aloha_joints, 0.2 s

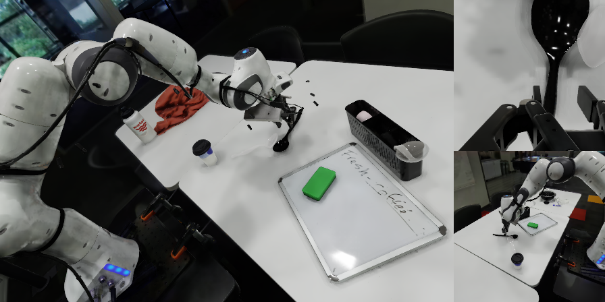R joints -8 58 5 -90 -5 155 -18, 715 -33 53, 16 4 -99, -26 97 0, 45. Camera 215 -632 684, 29 73 -62, 66 -62 -42
[-0.148, 1.006, 0.091, -1.572, -0.091, 2.710, -0.308, 0.51]

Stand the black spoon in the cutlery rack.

[-0.154, 1.023, 0.099, -1.552, -0.102, 2.712, -0.294, 0.51]
